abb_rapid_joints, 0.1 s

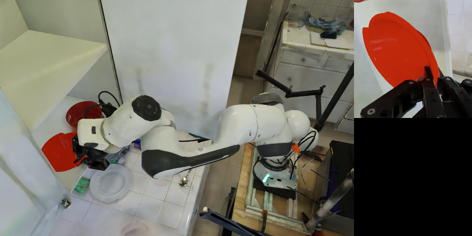R joints -100 -38 119 -60 19 123 -45, 644 510 548, 66 15 -73, -75 21 -63, 3. Camera 229 827 1214, 21 -64 -74, -95 -31 0
MoveAbsJ [-99.8,-37.6,118.5,-60.4,19.2,123.2,-45.2], vmax, fine, tool0;
g_MoveTo 3.3;

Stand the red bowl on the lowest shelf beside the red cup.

MoveAbsJ [-105.6,-41.8,120.7,-53.3,21.8,122.9,-44.9], vmax, fine, tool0;
g_MoveTo 0.0;
